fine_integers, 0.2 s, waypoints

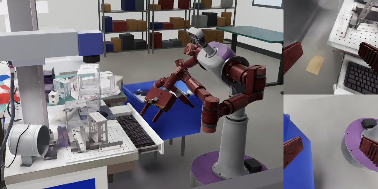R 158 -411 -83, -73 2 -69, 7 100 -4, 92. L 686 285 165, 64 31 -71, 43 -90 -1, 92. Base. Camera 1080 1749 841, -22 -91 -34, -97 24 0
15847,-41128,-8259,-967,-23253,122,9200,68592,28507,16490,-26841,-6023,-11099,9200,0,0,0

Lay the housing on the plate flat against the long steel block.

15834,-41140,-8244,-962,-23259,128,9200,68576,28596,16420,-26838,-6053,-10995,9200,2845,1044,-339
